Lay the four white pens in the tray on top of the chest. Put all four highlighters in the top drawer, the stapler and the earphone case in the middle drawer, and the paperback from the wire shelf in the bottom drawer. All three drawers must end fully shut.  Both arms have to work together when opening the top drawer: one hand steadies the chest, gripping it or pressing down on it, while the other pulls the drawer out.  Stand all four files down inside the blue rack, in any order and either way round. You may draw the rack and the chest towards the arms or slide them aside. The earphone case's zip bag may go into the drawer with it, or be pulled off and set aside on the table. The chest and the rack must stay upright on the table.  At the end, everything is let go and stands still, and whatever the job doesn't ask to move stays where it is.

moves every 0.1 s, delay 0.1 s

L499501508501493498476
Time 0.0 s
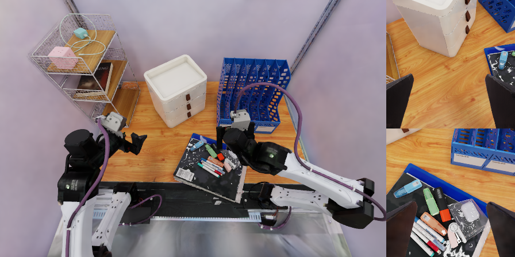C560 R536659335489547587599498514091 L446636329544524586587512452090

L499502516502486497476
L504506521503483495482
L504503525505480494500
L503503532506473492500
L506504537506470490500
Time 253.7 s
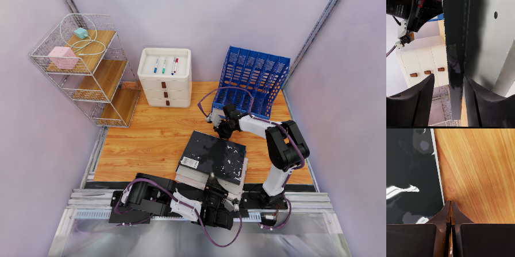C560 R535716364456586525543496590000 L521701306536524590488597479035

R504511487494500497500 L516506521498504500500
R504511485493499497500 L515510523497504501500
R504511485493499497500 L514516520496505502500
R504511485493499497500 L514521517495507503500
R504511485493499497500 L513522509495507503500
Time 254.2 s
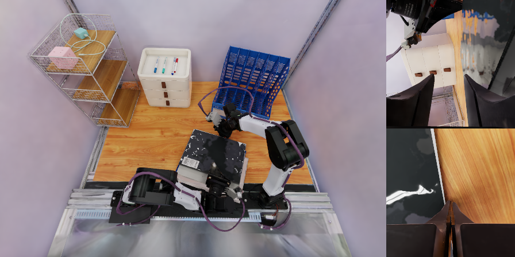C560 R535716365456586526543495590000 L523698317532521592490598481035

R504511485493499497500 L512521502495508502500
R504511485493499497500 L512519496495509501500
R504511485493500497500 L512519494495509500500
R504511485493499497500 L511519494495508501465
R504511485493499497500 L510520494495508501465
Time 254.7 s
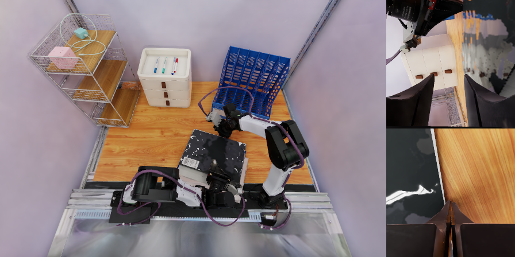C560 R535716365456586526543495590000 L524699319532522592489598481029

R504511485493499497500 L508519494495507501478
R504511485493500497500 L506513495496506501500
R504511485493499497500 L505506496497504500500
R504511485493499497500 L504502498498502499500
R506496482488507506500 L502500499
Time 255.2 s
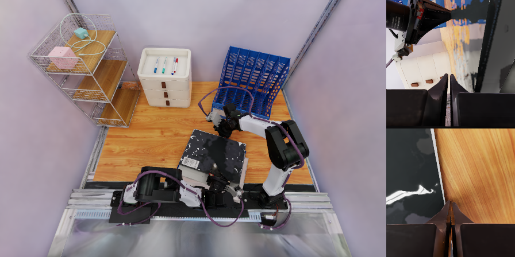C560 R535716365456586526543495590000 L526704318537526589486596478000

R508482480484515516500
R514465475480523525500
R517449472480528532500
R517433472483530536500 L497491499500499500500
R513422476488530539500 L495483498500499502500
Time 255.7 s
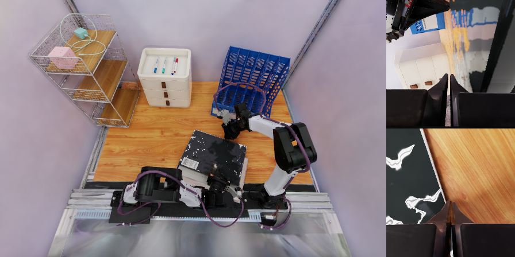C560 R543712359447581523562519576000 L526704318537527589486596477000

R517423484490529540500 L495473498
R522429489491529540500 L495464497500499501500
R533439497491529540500 L498456496
R539447501491528539500 L499455495499499497500
R544448509493528539500 L502453495499499495500
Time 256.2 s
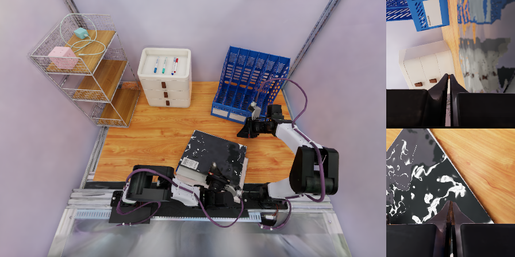C560 R558692354430557544571561534000 L524696317537528589484596476000

R547447514496528538500 L503452495499499493500
R546448517498527537500 L503463496500499494500
R546450519499526535500 L502473497500499496500
R539454520500523531500 L500483498
R534458521501521528500 L499486498
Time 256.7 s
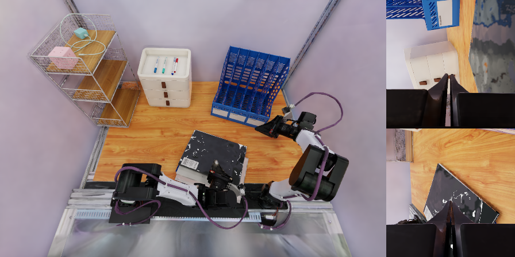C560 R579681360436534569546589499000 L525688316538528588488596475000

R529461524501518525500 L500485498
R529462527502518523500 L501485498501499497500
R525471529500516521500 L501485499501499497500
R521479528498516519500 L501487500501498497500
R514482521500511512500 L499492501
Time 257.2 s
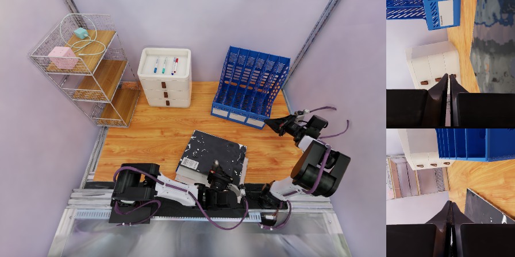C560 R587676367444523580518597484000 L526686316538528588488596475000

R510482515502508505500 L499497501
R507480510505504500500 L498501501
R505481507506503497500 L499502500
R504483506506502496500 L499502500
R504484505506501496500 L500502500
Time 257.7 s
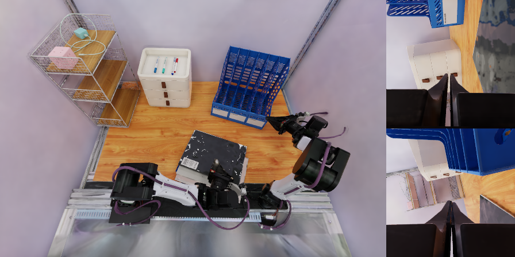C560 R589676371449521583506598479000 L525684316537526589490596476000

R503485504506501496500
R502486503505500496500 L500502500
R502487503504500496500 L500502500
R501489502503500497500 L500502500
R501493502
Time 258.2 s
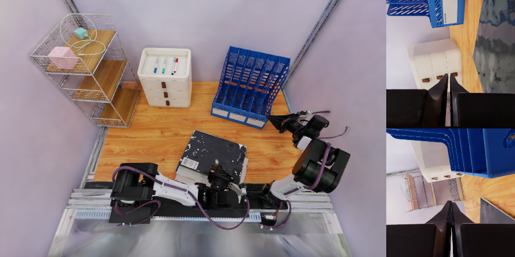C560 R590673371450519584508598483000 L525684316537526589490596476000

R500498501
hold
R500502500
R500502500
R500502500
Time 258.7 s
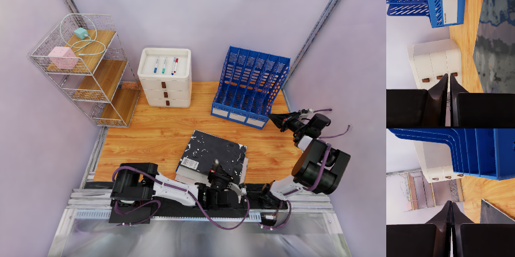C560 R590672372450519585509598484000 L525684316537526589490596476000

R500502500
hold
hold
hold
R492508487501492494500 L490510495493500508540
